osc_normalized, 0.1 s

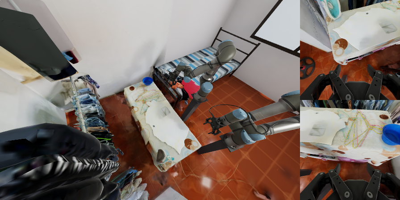R 355 -547 745, 50 15 -85, 29 -96 0, 87. L 273 120 801, 43 -6 -90, -14 -99 0, 88. Camera 878 236 1715, -18 -53 -83, -95 30 1

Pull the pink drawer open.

[0.003, -0.071, -0.165, 0.000, -0.010, 0.034, -1.00, -0.034, -0.100, -0.139, 0.002, 0.001, -0.009, -1.00]
